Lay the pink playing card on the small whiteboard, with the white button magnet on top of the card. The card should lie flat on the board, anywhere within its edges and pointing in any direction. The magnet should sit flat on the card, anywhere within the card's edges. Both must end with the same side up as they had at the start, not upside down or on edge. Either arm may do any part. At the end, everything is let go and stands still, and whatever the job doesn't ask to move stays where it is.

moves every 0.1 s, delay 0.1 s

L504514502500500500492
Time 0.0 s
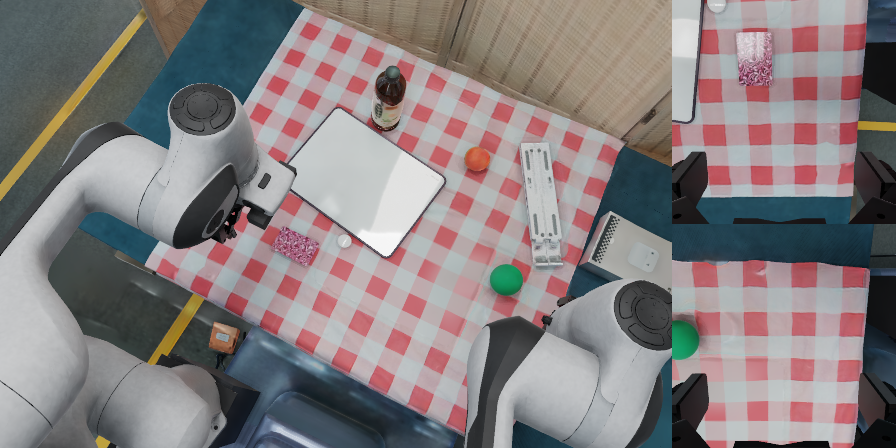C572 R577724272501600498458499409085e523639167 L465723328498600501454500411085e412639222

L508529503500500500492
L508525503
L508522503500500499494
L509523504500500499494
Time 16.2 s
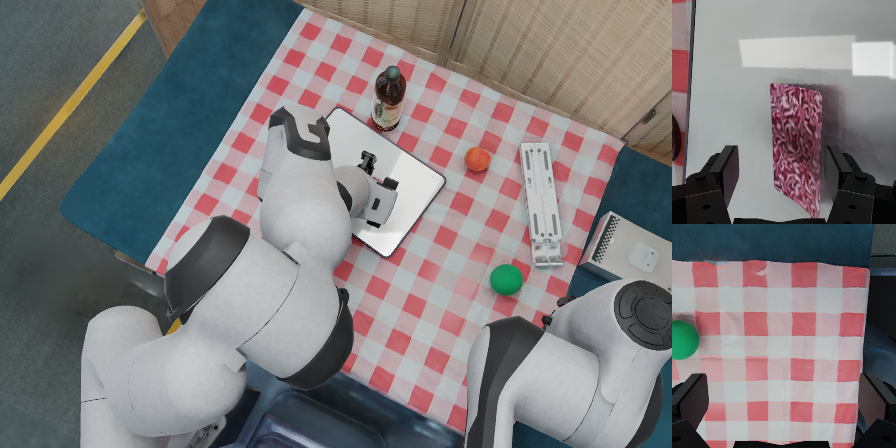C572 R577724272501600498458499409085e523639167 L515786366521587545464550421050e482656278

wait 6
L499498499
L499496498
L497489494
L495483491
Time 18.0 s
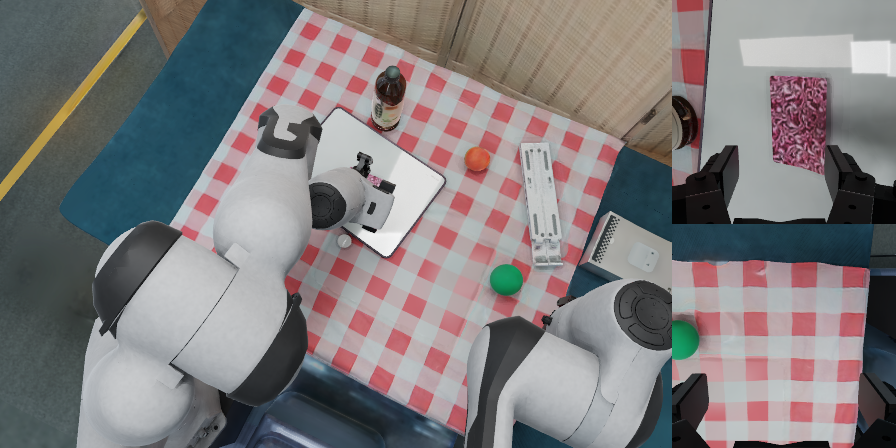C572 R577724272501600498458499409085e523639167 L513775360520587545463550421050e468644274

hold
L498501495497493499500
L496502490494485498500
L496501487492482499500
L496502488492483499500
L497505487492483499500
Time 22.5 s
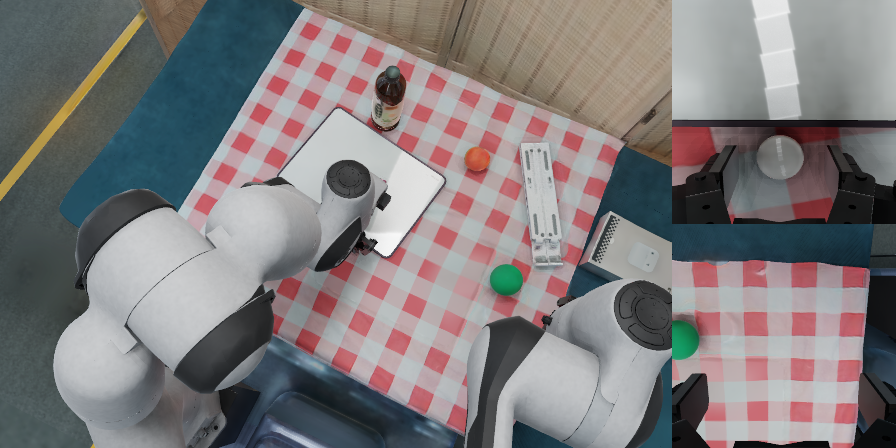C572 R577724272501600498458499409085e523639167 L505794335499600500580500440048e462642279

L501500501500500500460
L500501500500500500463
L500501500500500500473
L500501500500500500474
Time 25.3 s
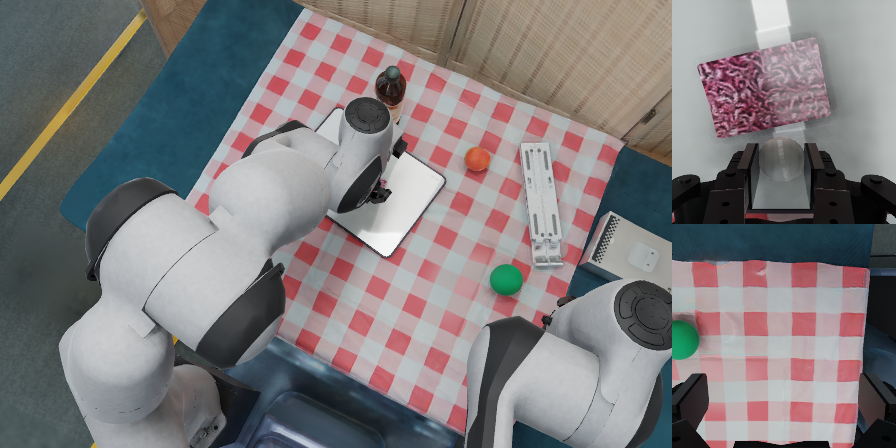C572 R577724272501600498458499409085e523639167 L513784359500600500580500440026e464645285

L504499513
L504498509
L503498507
L502498507
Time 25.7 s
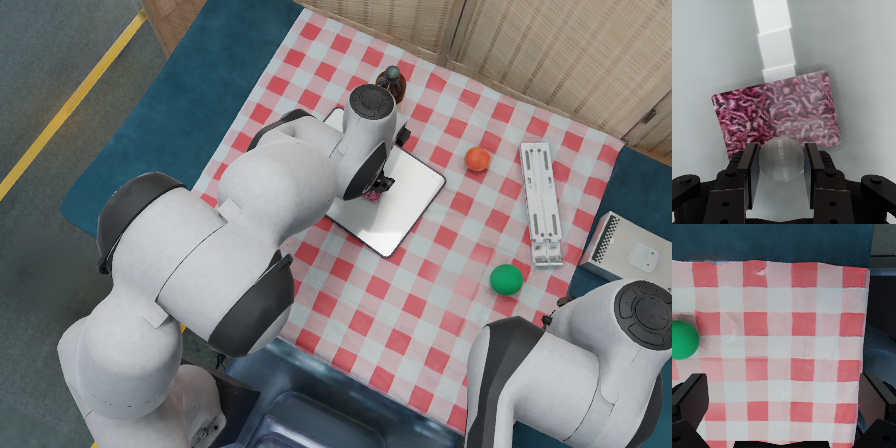C572 R577724272501600498458499409085e523639167 L514784364500600500580500440026e466648287

L502499507
L503498507
L503498507
L502498504
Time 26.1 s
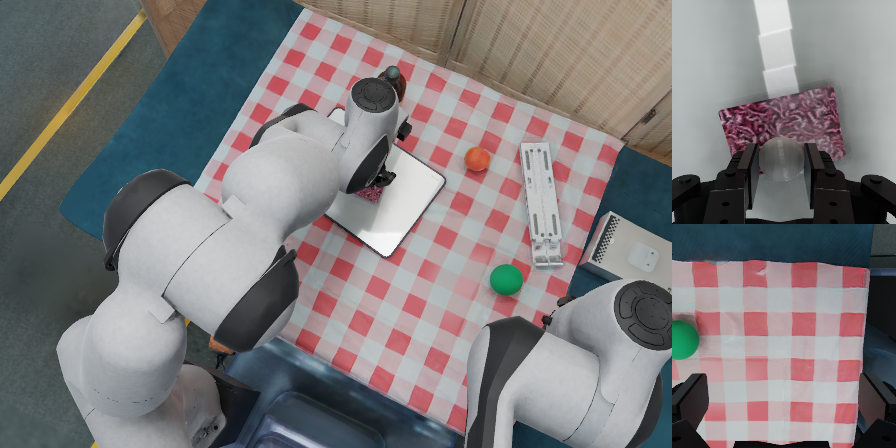C572 R577724272501600498458499409085e523639167 L515784367500600500580500440026e466649288

hold
hold
hold
hold
hold
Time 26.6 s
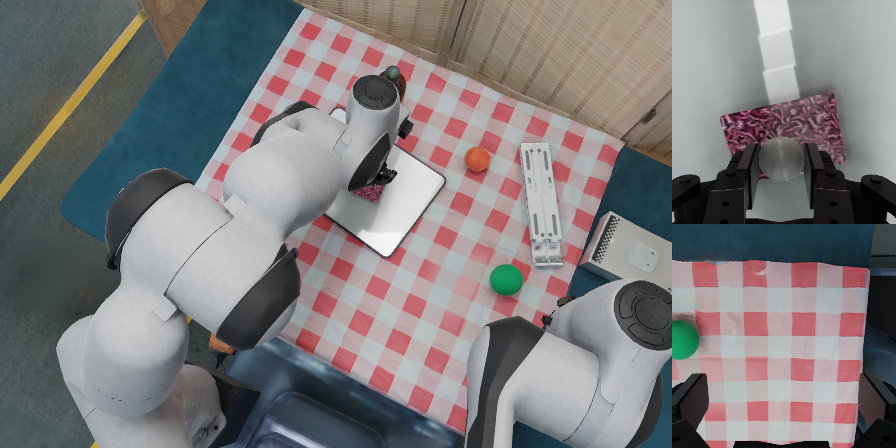C572 R577724272501600498458499409085e523639167 L515784367500600500580500440026e467649289

hold
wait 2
L500507500
L500512500
L500515500
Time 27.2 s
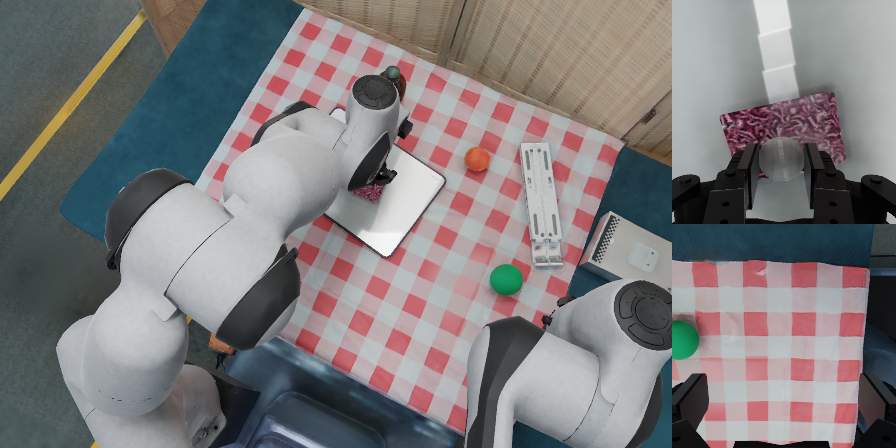C572 R577724272501600498458499409085e523639167 L515785367499600499580500440026e467649289

L501511501
L501507501
L501507501
L501509501
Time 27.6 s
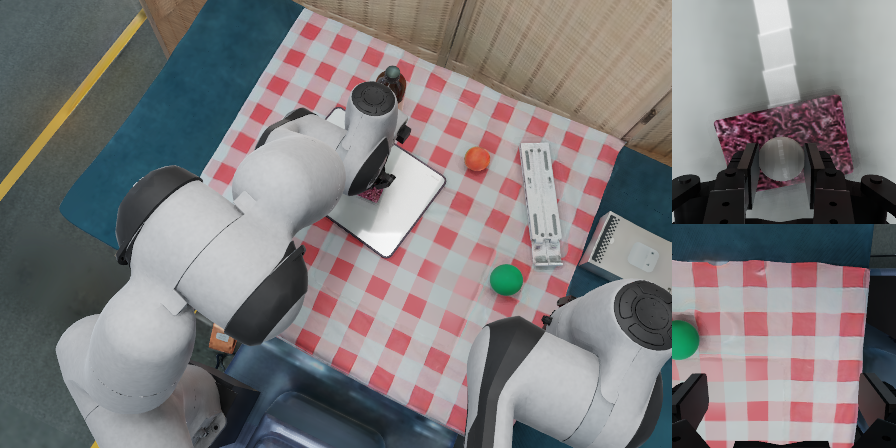C572 R577724272501600498458499409085e523639167 L515789367499600499580500440026e469652291

L502509501
L501507501
L501503501
hold
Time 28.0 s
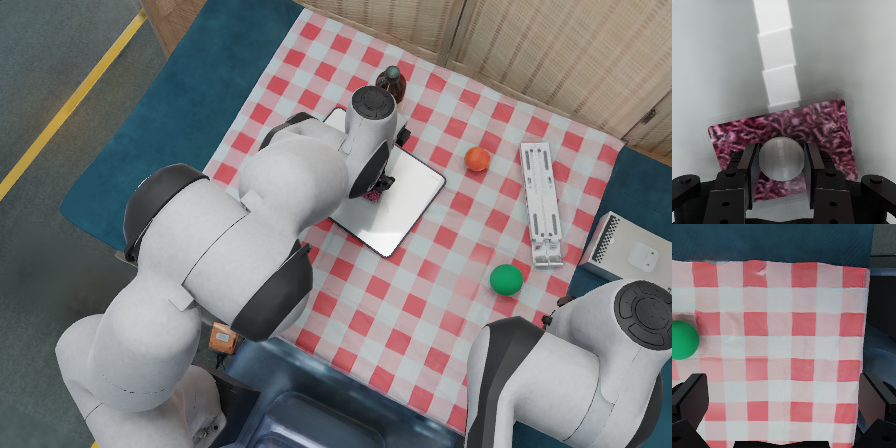C572 R577724272501600498458499409085e523639167 L515792367499600500580500440026e470653291

hold
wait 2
L501501500500500500517
L501500500500500500517
L500499500500500500517
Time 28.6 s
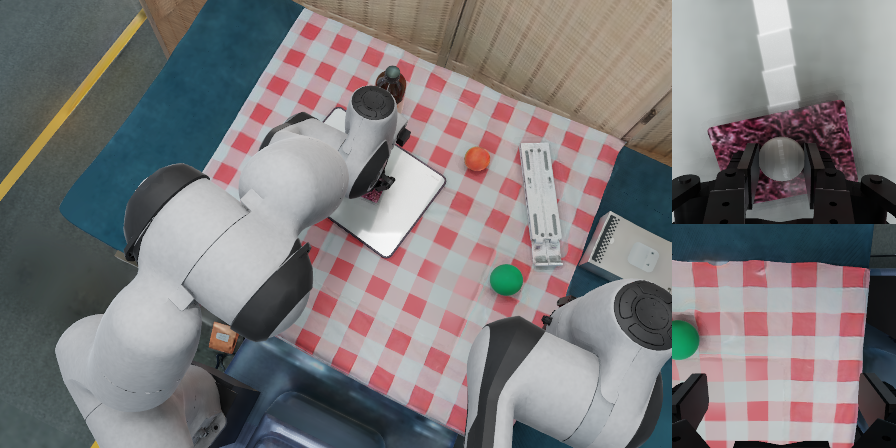C572 R577724272501600498458499409085e523639167 L515792367500600500580500440034e470653292

L500498500500500500509
L500490500
L500481500
L499469499
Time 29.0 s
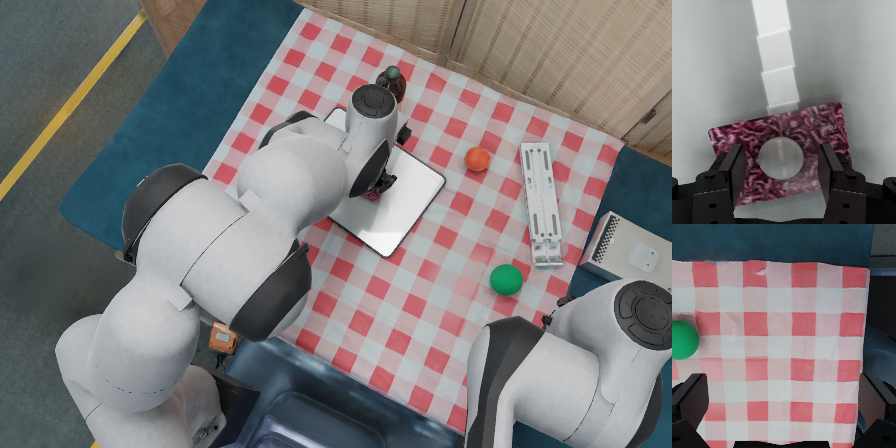C572 R577724272501600498458499409085e523639167 L516788368500600500580500440043e468651290

L498465498
L498456498
L498450499
L498468499
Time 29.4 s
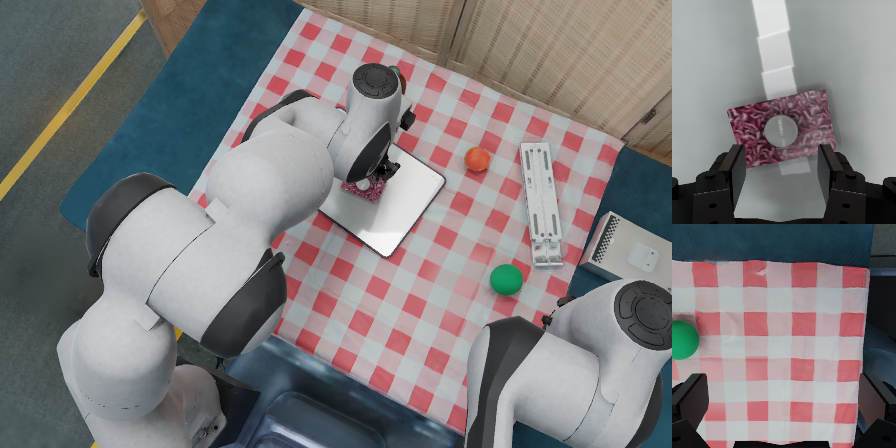C572 R577724272501600498458499409085e523639167 L516770368501600500580499440043e463645286

L498492498
L499509499
L501504500
L501497500
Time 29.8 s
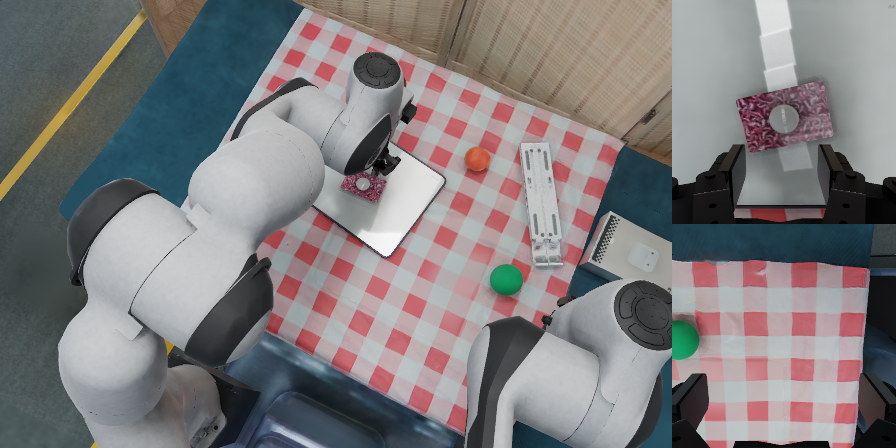C572 R577724272501600498458499409085e523639167 L516769368500600500580500440043e460643284

L499498499
hold
hold
hold
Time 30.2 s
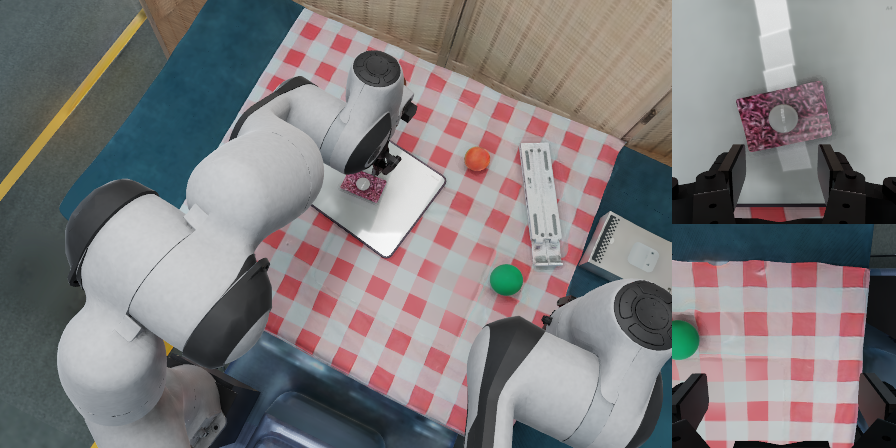C572 R577724272501600498458499409085e523639167 L515768367500600499580500440043e460643284

hold
hold
hold
hold
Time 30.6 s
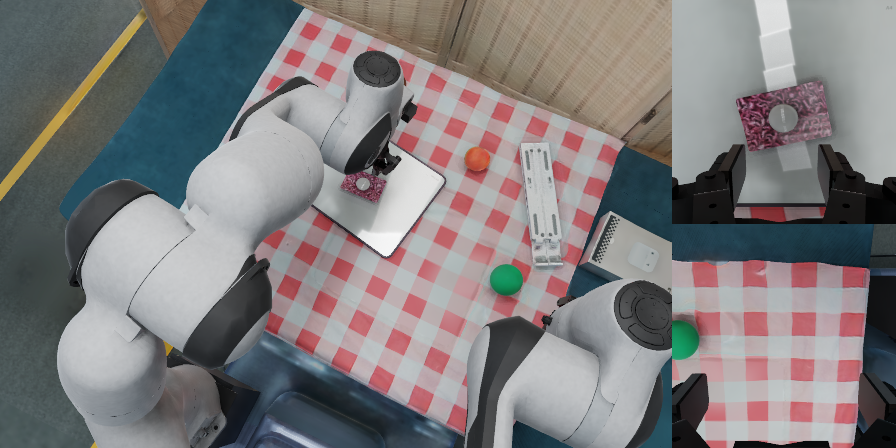C572 R577724272501600498458499409085e523639167 L515768367500600500580500440043e460643284

hold
hold
hold
hold
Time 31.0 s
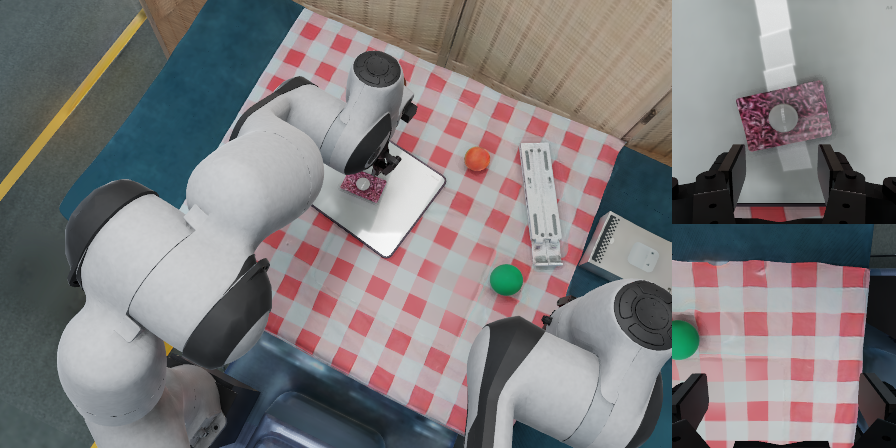C572 R577724272501600498458499409085e523639167 L515768367500600500580500440043e460643283

hold
hold
hold
hold
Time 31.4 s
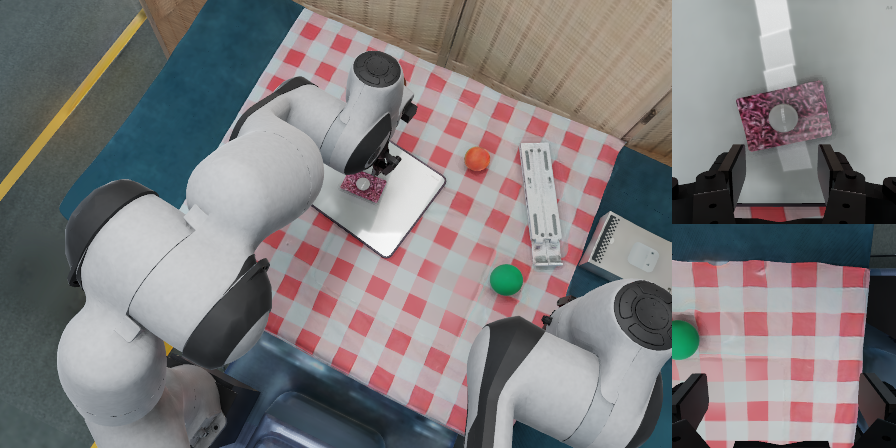C572 R577724272501600498458499409085e523639167 L515768367500600500580500440043e460643283

done
